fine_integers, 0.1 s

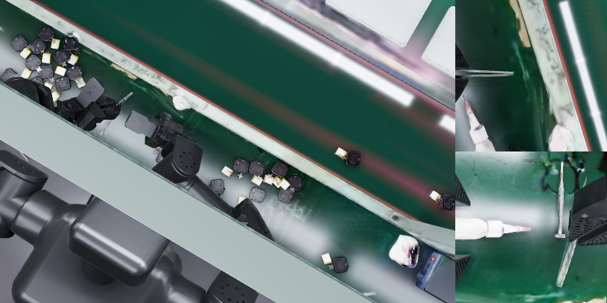R 268 150 31, -1 41 -91, 100 3 1, 51. L 263 279 67, 36 -12 -93, -33 -94 0, 9. Camera 260 -113 1507, 4 3 -100, 50 -86 0
26796,14981,3095,-19553,-20216,-4235,5103,26260,27918,6652,29808,-5031,5881,903

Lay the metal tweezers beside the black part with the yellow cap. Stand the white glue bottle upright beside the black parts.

26742,15396,2379,-19545,-20208,-4233,5185,25759,28195,6660,30055,-4144,5926,0
